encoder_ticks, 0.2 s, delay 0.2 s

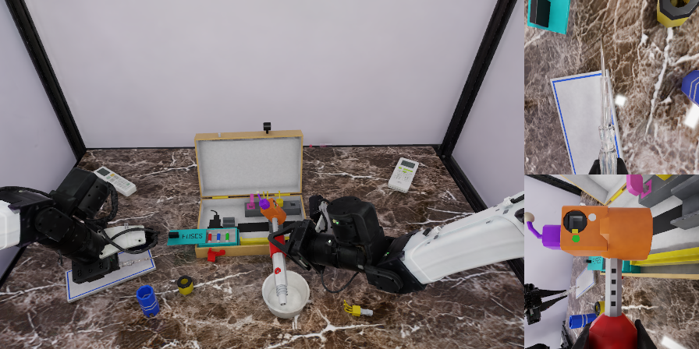R joints 54 99 42 33 -6 66, 283 -28 105, 50 76 -41, 8 -51 -86, 30. L joints -23 73 45 -42 -2 50, 251 300 78, 32 -11 -94, -91 -31 -27, 13. Camera -169 -1 663, 76 0 -65, 0 -100 -1
2661,3178,2525,2423,1983,2804,30,1791,2875,2560,1566,2023,2620,13

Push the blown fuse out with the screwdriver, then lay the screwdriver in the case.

2662,3191,2511,2460,1985,2804,17,1537,2865,2622,1515,1772,2559,0
